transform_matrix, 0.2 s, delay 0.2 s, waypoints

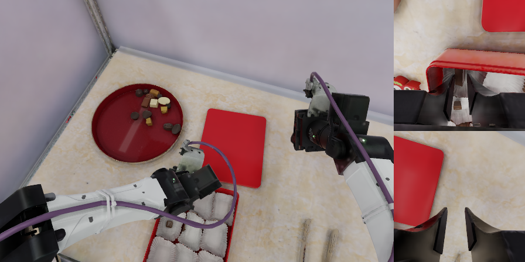R 527 -162 136, 59 26 -76, 40 -92 0, 32. L 295 106 26, 41 16 -90, 11 -99 -13, 22. Camera 152 1 750, 43 15 -89, 33 -94 0
right matrix: 0.697 0.403 0.593 0.527 0.306 -0.915 0.261 -0.162 0.648 -0.001 -0.762 0.136; gripper: 0.032
left matrix: 0.907 0.106 0.408 0.295 0.042 -0.986 0.161 0.106 0.419 -0.129 -0.899 0.026; gripper: 0.022

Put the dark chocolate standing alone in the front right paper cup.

right matrix: 0.698 0.395 0.597 0.527 0.305 -0.919 0.251 -0.162 0.647 0.007 -0.762 0.137
left matrix: 0.906 0.109 0.409 0.294 0.047 -0.986 0.160 0.106 0.421 -0.126 -0.898 0.051
